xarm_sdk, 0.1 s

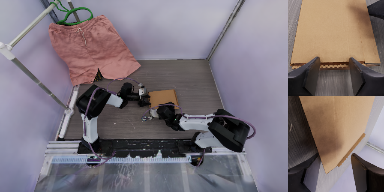R 257 -177 47, 78 3 -62, 62 4 78, 50. L 310 -39 49, 7 -96 -26, -100 -7 -1, 51. Camera -116 -7 855, 49 1 -87, -1 -100 -1
right.set_servo_cartesian([257.0, -177.2, 46.8, 128.6, 0.8, 93.2])
right.set_gripper_position(468)
left.set_servo_cartesian([310.2, -39.4, 49.1, -177.2, -75.2, -88.5])
left.set_gripper_position(481)

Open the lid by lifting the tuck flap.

right.set_servo_cartesian([258.3, -174.1, 48.1, 128.5, 0.7, 93.7])
left.set_servo_cartesian([309.3, -38.4, 46.5, -180.6, -74.2, -85.1])
left.set_gripper_position(474)
